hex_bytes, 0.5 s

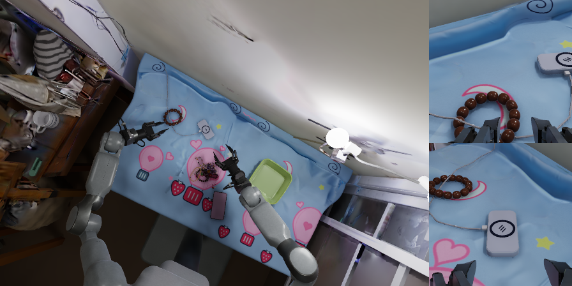R 32 1402 76, -44 54 72, 85 -1 53, 72. L -246 1416 195, 74 57 36, 43 0 -90, 35. Camera 1480, 0 100 8, 100 0 0

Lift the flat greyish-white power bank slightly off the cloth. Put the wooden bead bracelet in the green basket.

7DE7FB9D080A80B8173518008008068008008009E6
